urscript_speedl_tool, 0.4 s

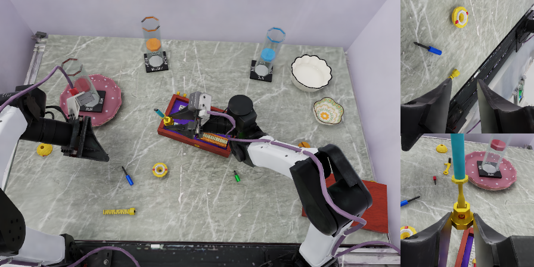R -44 699 336, -99 4 11, 11 -16 98, 26. L -217 704 240, 79 61 7, 60 -75 -28, 33. Camera 851, 4 92 40, 100 -5 0

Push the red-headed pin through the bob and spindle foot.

speedl(in_tool([0.000, 0.000, 0.000, 0.00, 0.00, 0.00]), a=5) # right
rq_move(223) # right
speedl(in_tool([-0.158, -0.045, -0.066, 0.13, -0.07, 0.86]), a=5) # left
rq_move(156) # left
